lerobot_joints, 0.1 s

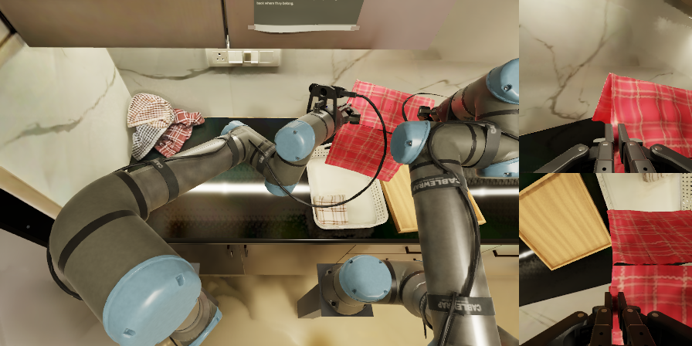R joints -92 -57 -113 -73 83 -165, 357 -460 406, 43 -12 -90, 31 95 3, 9. L joints -130 -93 -113 1 91 -20, 420 -243 405, 71 -58 -40, -50 -81 30, 9. Camera -136 2 996, 50 0 -86, 0 -100 1
{"right_j1.pos": -92.2, "right_j2.pos": -57.4, "right_j3.pos": -112.8, "right_j4.pos": -73.2, "right_j5.pos": 82.9, "right_j6.pos": -165.3, "right_grip.pos": 10, "left_j1.pos": -130.2, "left_j2.pos": -93.0, "left_j3.pos": -113.3, "left_j4.pos": 1.2, "left_j5.pos": 91.0, "left_j6.pos": -19.8, "left_grip.pos": 10}

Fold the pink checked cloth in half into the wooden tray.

{"right_j1.pos": -96.3, "right_j2.pos": -59.7, "right_j3.pos": -111.7, "right_j4.pos": -71.5, "right_j5.pos": 85.6, "right_j6.pos": -169.9, "right_grip.pos": 0, "left_j1.pos": -131.9, "left_j2.pos": -95.0, "left_j3.pos": -111.2, "left_j4.pos": 1.2, "left_j5.pos": 93.4, "left_j6.pos": -21.3, "left_grip.pos": 0}
